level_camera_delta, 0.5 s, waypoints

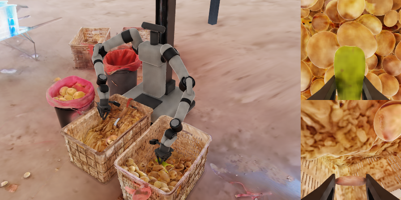R -311 1079 1375, -11 95 -28, 48 -19 -86, 36. L 66 1185 1085, -16 98 -11, 73 19 66, 29. Base. Camera 1364, 0 56 83, 100 0 0

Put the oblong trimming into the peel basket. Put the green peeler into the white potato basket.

R496608494500500500464 L494522500500500501521 B500500500
